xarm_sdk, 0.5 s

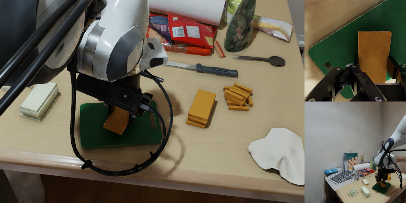R 593 -138 33, 0 1 -100, 33 94 1, 48. Camera 22 -199 743, 66 -1 -75, 7 -99 8
arm.set_servo_cartesian([593.0, -137.5, 32.8, 179.4, -0.3, 160.7])
arm.set_gripper_position(463)

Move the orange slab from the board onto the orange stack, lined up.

arm.set_servo_cartesian([629.8, -264.1, 80.5, 180.0, -0.2, 163.3])
arm.set_gripper_position(345)
